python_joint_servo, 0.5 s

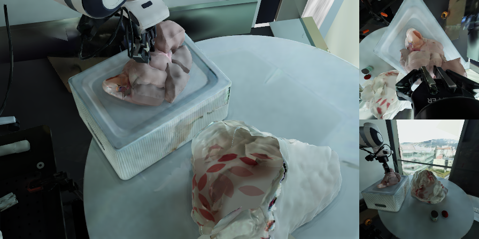R joints 8 10 23 -119 -12 131 65, 509 291 239, 9 -5 -99, 44 90 0, 30. Camera 435 -264 890, 13 48 -86, 96 -26 0
arm.servo_j([0.148, 0.172, 0.409, -2.083, -0.207, 2.286, 1.138])
arm.gripper.move(0.030)

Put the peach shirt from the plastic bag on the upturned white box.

arm.servo_j([0.148, 0.160, 0.407, -2.091, -0.205, 2.286, 1.136])
arm.gripper.move(0.000)
